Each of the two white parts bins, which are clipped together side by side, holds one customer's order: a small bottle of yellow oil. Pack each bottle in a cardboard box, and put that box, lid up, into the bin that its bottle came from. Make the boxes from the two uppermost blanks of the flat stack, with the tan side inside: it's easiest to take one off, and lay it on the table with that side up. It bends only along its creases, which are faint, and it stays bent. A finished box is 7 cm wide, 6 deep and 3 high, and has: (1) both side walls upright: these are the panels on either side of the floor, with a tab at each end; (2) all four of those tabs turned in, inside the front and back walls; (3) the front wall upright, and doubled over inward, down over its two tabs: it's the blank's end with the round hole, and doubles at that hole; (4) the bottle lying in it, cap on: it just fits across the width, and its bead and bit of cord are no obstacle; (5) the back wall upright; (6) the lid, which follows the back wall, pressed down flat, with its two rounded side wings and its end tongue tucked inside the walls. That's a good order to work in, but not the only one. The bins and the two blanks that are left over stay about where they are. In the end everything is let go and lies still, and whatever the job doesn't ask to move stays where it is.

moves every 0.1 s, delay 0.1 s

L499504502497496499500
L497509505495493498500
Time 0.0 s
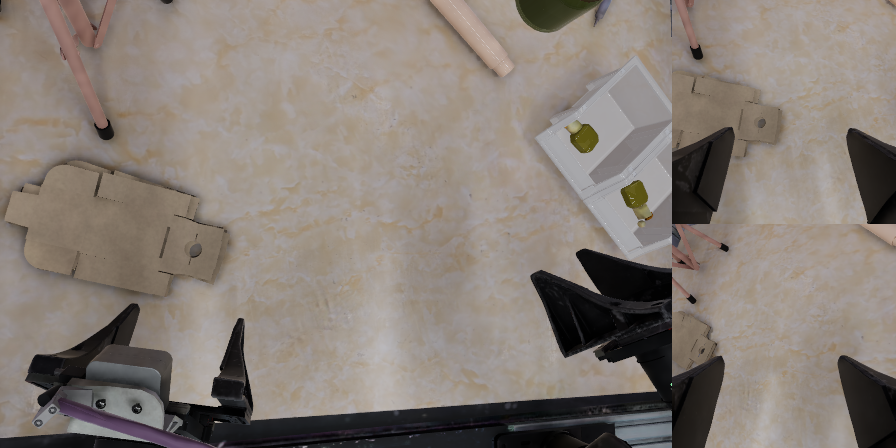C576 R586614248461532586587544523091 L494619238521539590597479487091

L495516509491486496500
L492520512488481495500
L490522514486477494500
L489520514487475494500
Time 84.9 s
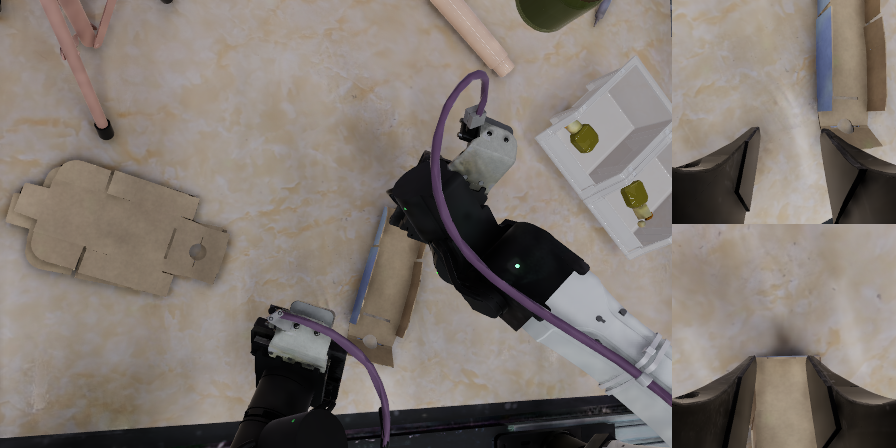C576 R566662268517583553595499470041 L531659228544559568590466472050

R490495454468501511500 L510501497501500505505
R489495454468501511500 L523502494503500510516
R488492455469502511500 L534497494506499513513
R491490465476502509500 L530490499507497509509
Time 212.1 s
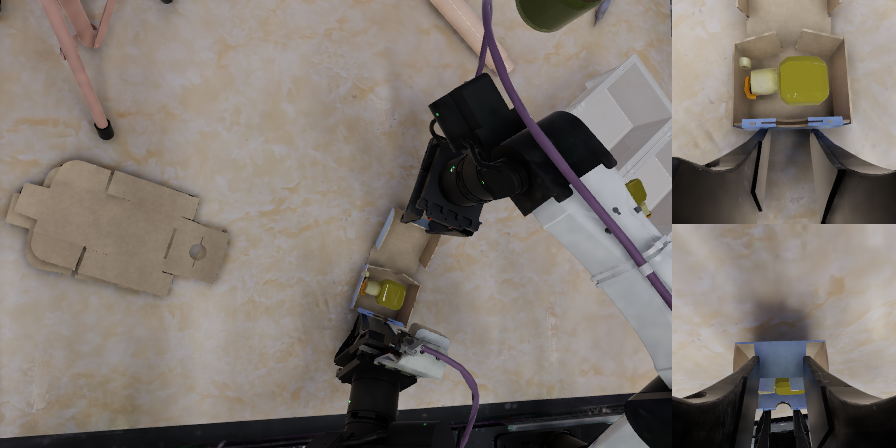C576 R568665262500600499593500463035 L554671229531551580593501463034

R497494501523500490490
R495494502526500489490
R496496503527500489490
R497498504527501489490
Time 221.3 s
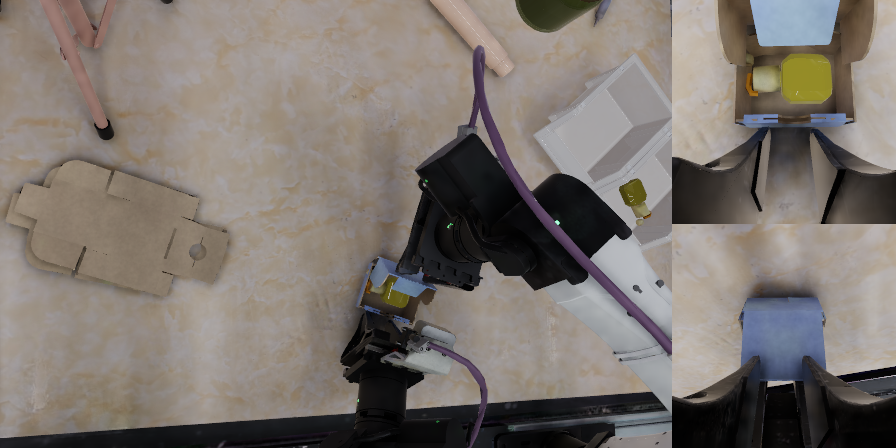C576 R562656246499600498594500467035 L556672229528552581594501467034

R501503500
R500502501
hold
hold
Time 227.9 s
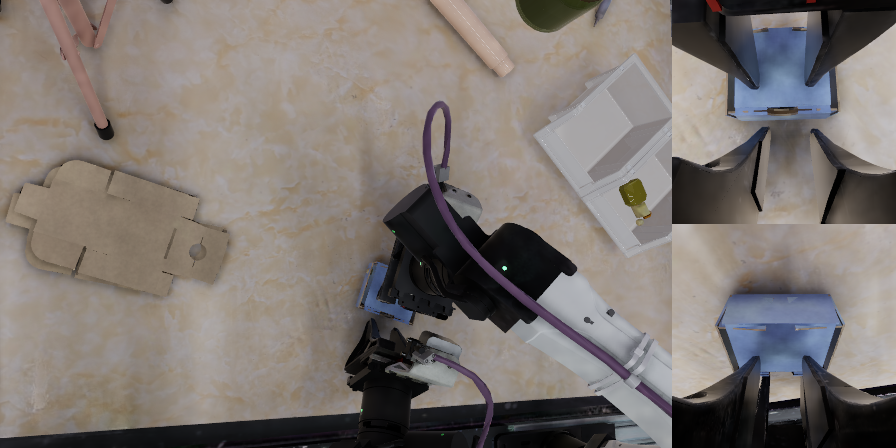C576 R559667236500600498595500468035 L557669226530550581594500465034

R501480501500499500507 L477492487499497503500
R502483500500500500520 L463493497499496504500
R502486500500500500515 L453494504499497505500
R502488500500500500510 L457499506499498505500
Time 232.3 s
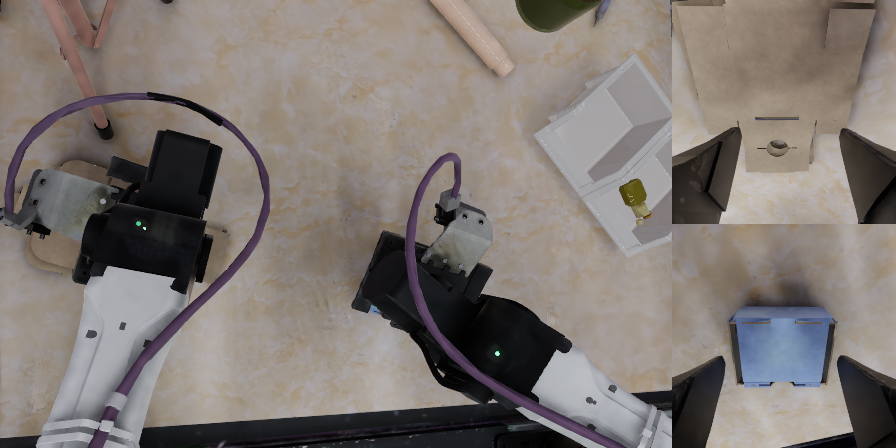C576 R559665238511593534595500469090 L484666256470595513528495596080

L500507491493497498500
L500507491494497498500
L500504493496498499500
L500501496
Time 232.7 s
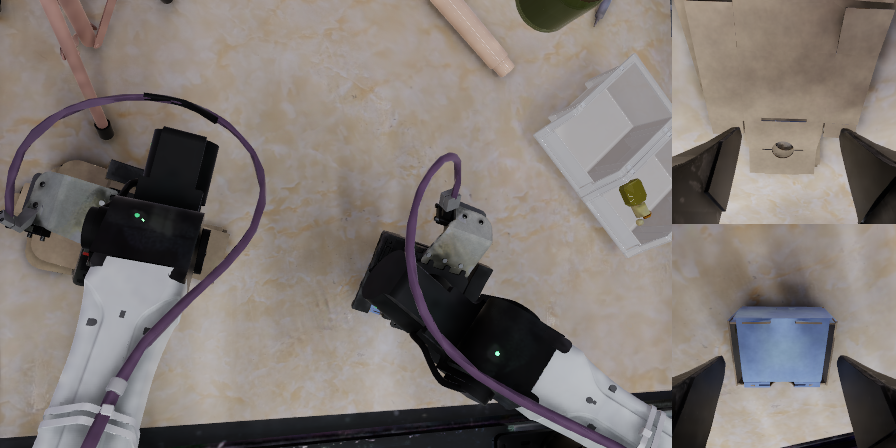C576 R559665238511593534595500469090 L484667255471596508526500597080

hold
hold
hold
hold
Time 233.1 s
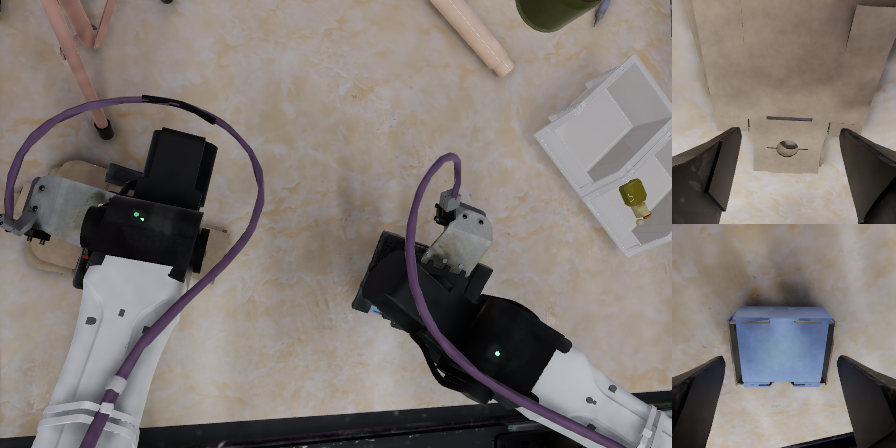C576 R560665238512593534595500469090 L484668254472596506525501597080

R500503499 L502502500500503500500
R500506500 L504505499500506500500
R500509500 L505508498500506500500
R500512501500501500500 L505511498500507500500
R499516500 L504513496499506500491
R498517501 L504515495499506500491
R499519501 L503515494498505500494
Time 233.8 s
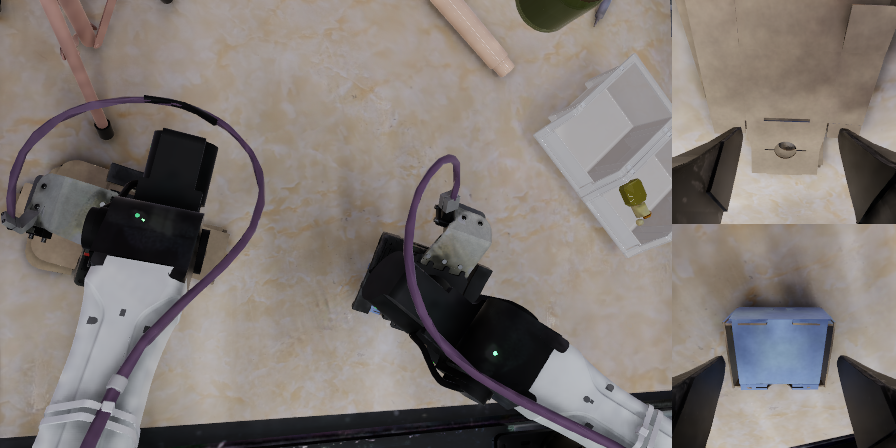C576 R560666238512593534595499469090 L484668254472596507526500597075

R499519501 L503512495499505500500
R498520501 L503510495499505500500
R498520501 L503508494499505501500
R498520501 L502508494498505501500
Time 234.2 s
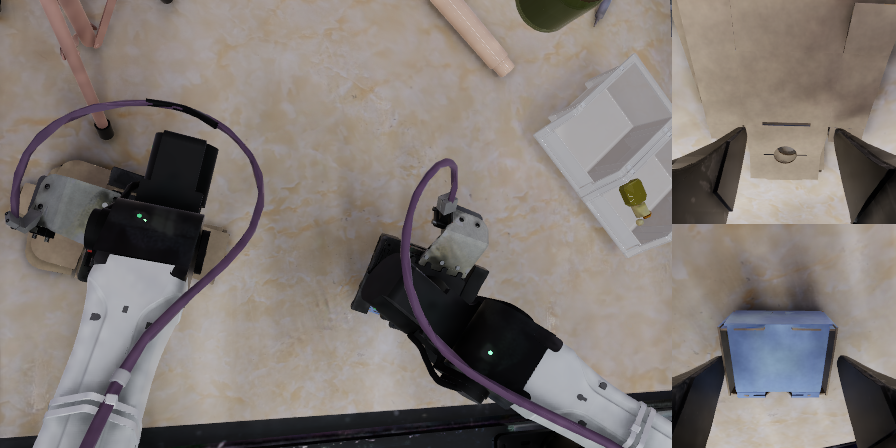C576 R560668238511593535595500469090 L484670254473596508527500596071

R499518501 L502507494498504501500
R500515501 L502507494498504501500
R500513501 L501506494498503501500
R500512500 L501504496
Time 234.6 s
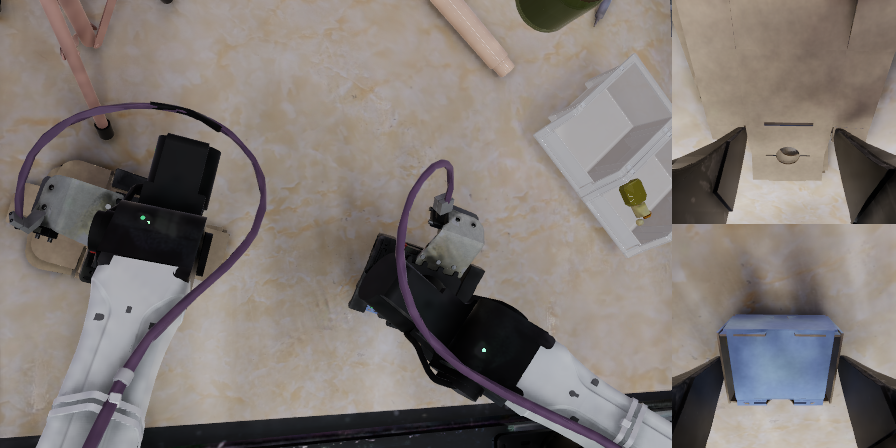C576 R560670238511593535595501469090 L485671253472596507529501596071

R500512499 L500502499
R500512499
R500511499
R500507500
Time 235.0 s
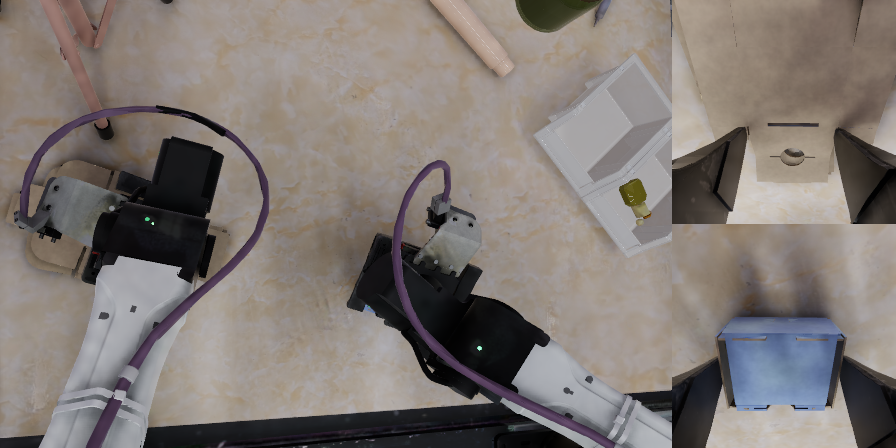C576 R560672238511593534595500469090 L485672253472596507530502595071

R499502501
hold
hold
hold
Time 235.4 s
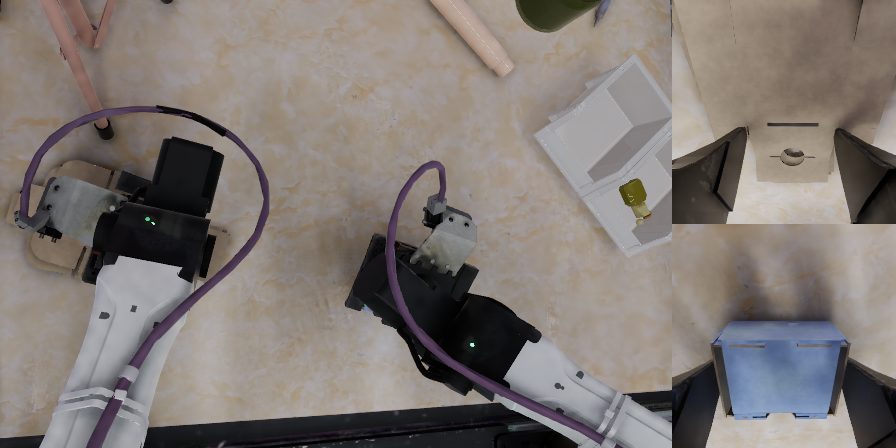C576 R560673238512593534595499469090 L485672253472596507530502595071

hold
R500499500500500500492 L499502501
R500499500500500500492 L500504501
R500499500500500500484 L500506502
R500499500500500500489 L501508502
R500499500500500500483 L501505502
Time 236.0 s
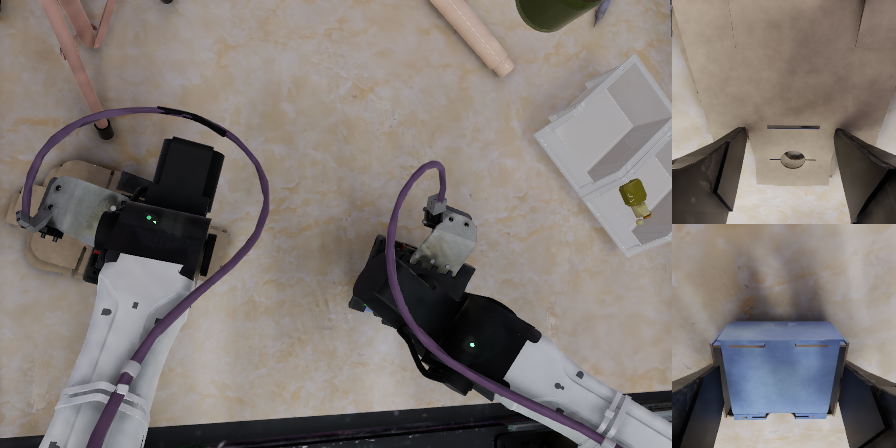C576 R560673238512593534595499469077 L485673253472596507530502595071

R500499500500500500489 L500503502
R500499500500500500490 L500502501
R500499500500500500491 L499502501
R500499500500500500491 L499502501
L499502501
L499502501
L499502501
L499502501
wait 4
R500494500 L499501501501500500489
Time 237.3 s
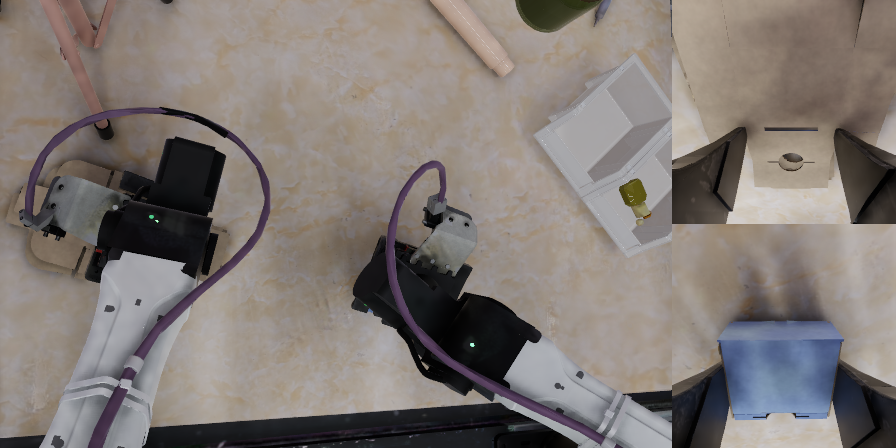C576 R560673238512593534595499469072 L486674253472596507531502595071

R500489500 L499501501501500500489
R505479503 L499501500500500500482
R508469508 L499501497499500500489
R515461515501499502490 L499501497499500500491
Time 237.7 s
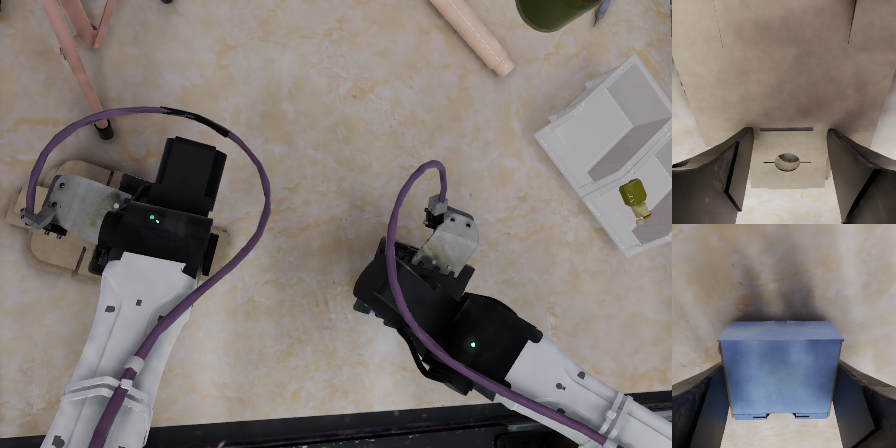C576 R561672237514594533595497469072 L486674254473596508531500595060

R523456521502497503490 L499501498499500500492
R526457522502495503490 L499501498499500500492
R529463523501490502490 L499501498499500500493
R529468523501485501490 L499501498
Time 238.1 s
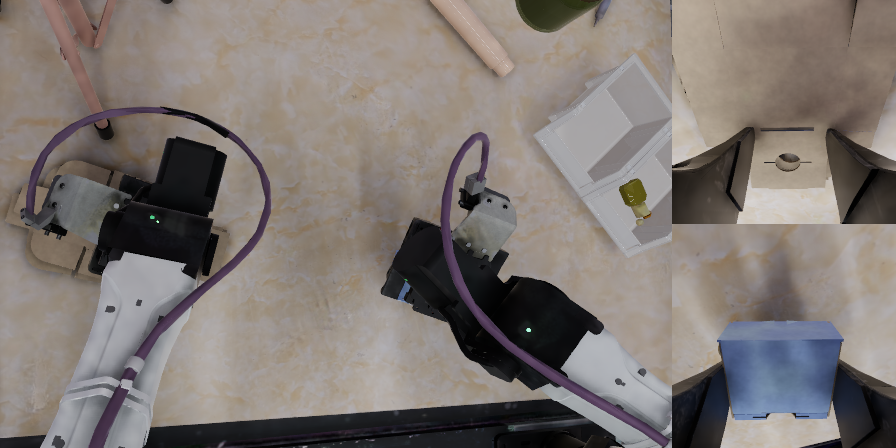C576 R567662243513593534595499468072 L486674254473596508531501595059

R531471525500482501490 L499501498
R522475519501484502490 L499501498
R521476520501483502490 L500501498
R522476522502481503490 L500501498
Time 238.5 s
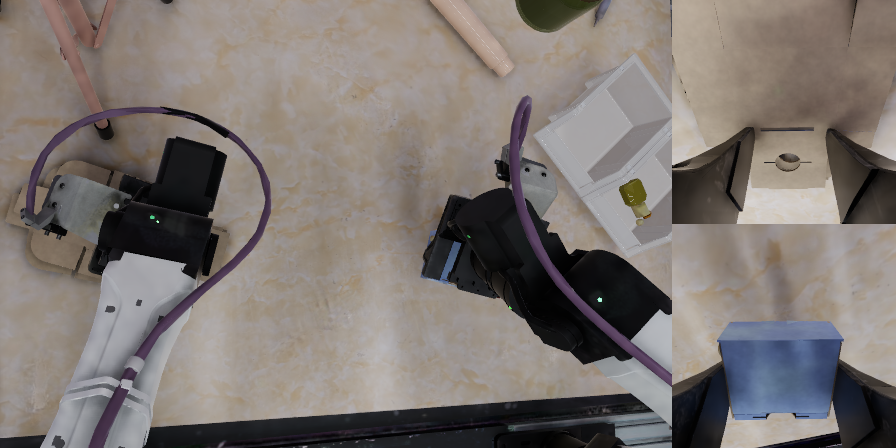C576 R577657250510594533597497477072 L486674254473596508531501595059

R528476528502480503490 L499501498
R522477525503484503490 L499501498
R521477526504482504490 L499501498
R521478526504480504490 L500501498
